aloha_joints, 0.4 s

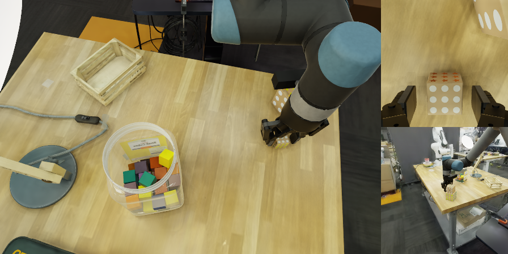R joints -183 -52 100 -139 -90 172, 630 106 30, 0 0 -100, -10 100 0, 50. Camera 865 -112 557, -45 0 -89, 1 100 0
[-3.187, -0.903, 1.746, -2.418, -1.570, 3.001, 0.58]

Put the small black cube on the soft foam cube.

[-3.188, -0.907, 1.749, -2.413, -1.569, 3.000, 0.00]
